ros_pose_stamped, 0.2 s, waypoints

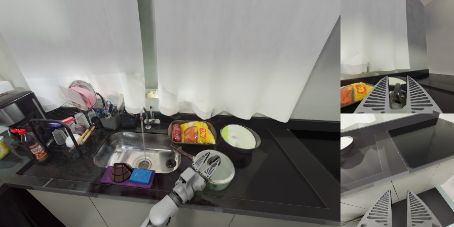R 115 -711 334, 63 -23 -74, -45 -89 -10, 41. L 499 -190 347, 63 -75 19, -76 -64 0, 45. Base. Camera 60 25 894, 84 -2 -54, -3 -100 -1
right_pose: {position: {x: 0.1151, y: -0.7114, z: 0.3343}, orientation: {x: 0.903, y: -0.236, z: 0.357, w: 0.035}}
right_gripper: {position: 0.0411}
left_pose: {position: {x: 0.4988, y: -0.1897, z: 0.3468}, orientation: {x: 0.577, y: -0.270, z: 0.699, w: 0.324}}
left_gripper: {position: 0.0454}
base: {forward: 0.0000, left: 0.0000, turn_left: 0.000}

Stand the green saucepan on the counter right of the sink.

right_pose: {position: {x: 0.1150, y: -0.7116, z: 0.3341}, orientation: {x: 0.903, y: -0.236, z: 0.357, w: 0.036}}
right_gripper: {position: 0.0420}
left_pose: {position: {x: 0.4942, y: -0.1844, z: 0.3532}, orientation: {x: 0.577, y: -0.270, z: 0.699, w: 0.324}}
left_gripper: {position: 0.0462}
base: {forward: 0.0001, left: 0.0001, turn_left: 0.000}
